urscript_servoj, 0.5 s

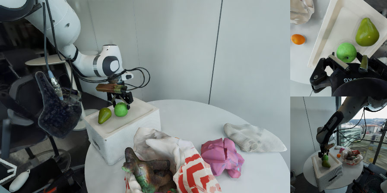R joints 14 25 9 -112 -6 138 3, 574 239 194, 1 0 -100, -41 91 0, 88. Camera 196 -383 596, 61 67 -43, 71 -70 -8
servoj([0.2431, 0.4307, 0.1591, -1.9595, -0.1118, 2.4069, 0.0492])
rq_move(0)

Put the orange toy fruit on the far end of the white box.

servoj([0.1506, 0.3279, 0.1434, -1.8656, -0.0399, 2.1517, -0.0859])
rq_move(1)
